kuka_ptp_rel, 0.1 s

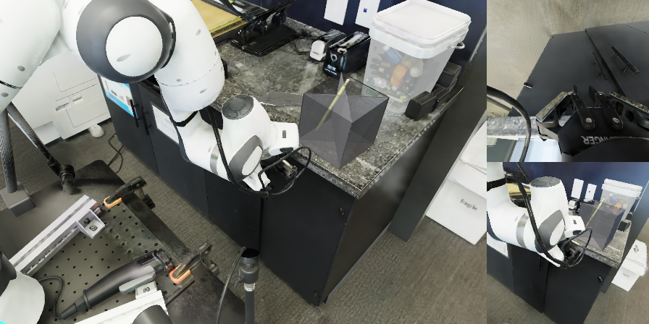R joints -1 57 -4 -107 -13 193 14, 697 -29 302, 46 -2 -89, 4 100 -1, 30. Camera 143 -474 1055, 47 52 -71, 74 -67 0

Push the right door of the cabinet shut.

PTP_REL {A1 -1.07, A2 -2.37, A3 0.97, A4 -1.64, A5 -0.34, A6 -2.12, A7 -0.38}
GRIP(65.2)
